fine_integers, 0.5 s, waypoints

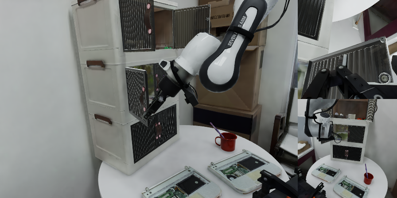R 562 186 352, 44 49 -75, -75 66 -2, 70. Camera 18 501 580, 82 -50 -26, -53 -84 -6
56176,18554,35242,-10226,22291,3642,7040

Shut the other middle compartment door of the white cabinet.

56712,12703,34301,-9131,22862,3403,6976
